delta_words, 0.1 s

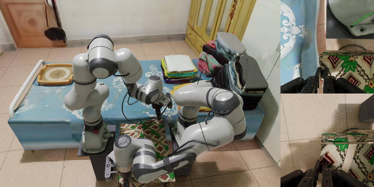R -70 1002 464, -1 100 -1, -5 0 100, 9. L 130 999 921, 14 99 0, 5 -1 -100, 10. Camera 1070, 0 65 76, 100 0 0

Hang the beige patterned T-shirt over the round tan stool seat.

R right 1 down 3 away 2 tipaway 0 close 9 L right 1 down 2 near 2 tipaway 0 close 10
